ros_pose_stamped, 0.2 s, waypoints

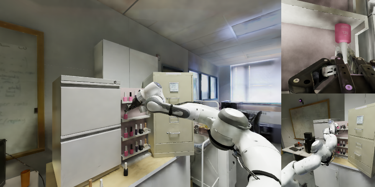R 823 -36 435, 79 23 -57, -28 96 0, 16. Camera 35 452 573, 77 -63 1, -63 -77 -1
pose: {position: {x: 0.8225, y: -0.0359, z: 0.4354}, orientation: {x: -0.123, y: 0.876, z: 0.066, w: 0.461}}
gripper: {position: 0.0160}

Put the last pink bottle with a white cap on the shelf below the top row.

pose: {position: {x: 0.8231, y: -0.0350, z: 0.4302}, orientation: {x: -0.123, y: 0.875, z: 0.065, w: 0.463}}
gripper: {position: 0.0000}
